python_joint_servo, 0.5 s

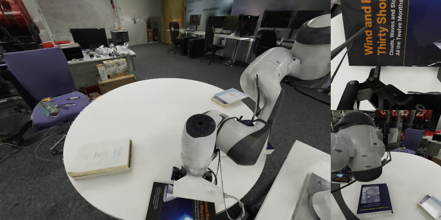R joints -47 77 69 -137 -99 112 138, 366 246 4, 3 -3 -100, 75 67 0, 87. Camera 228 464 562, 63 -50 -60, -64 -77 -3
arm.servo_j([-0.827, 1.341, 1.206, -2.395, -1.722, 1.958, 2.403])
arm.gripper.move(0.087)

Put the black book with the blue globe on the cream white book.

arm.servo_j([-0.812, 1.323, 1.203, -2.396, -1.718, 1.965, 2.425])
